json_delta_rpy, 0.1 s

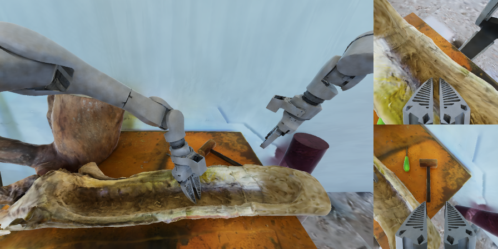R 380 -343 206, 30 17 -94, 74 -66 12, 59. L 209 -18 50, -26 -28 -92, -73 68 0, 18. Base. Camera -117 24 581, 87 -1 -50, -1 -100 1

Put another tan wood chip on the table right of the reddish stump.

{"left": {"position": {"x": 0.0, "y": 0.7, "z": -1.3}, "rotation": {"roll": 0.4, "pitch": 0.0, "yaw": 0.1}, "grip": 0.14}}
